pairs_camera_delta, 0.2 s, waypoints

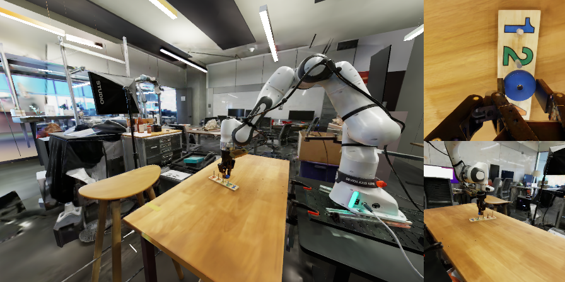R 90 212 847, -1 98 21, -72 14 -68, 38. Camera 442, 1 -98 -20

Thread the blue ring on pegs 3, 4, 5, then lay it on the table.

position x=-23 y=+3 z=+17 rotation rx=-0.9 ry=-0.7 rz=-0.9 grip=-38
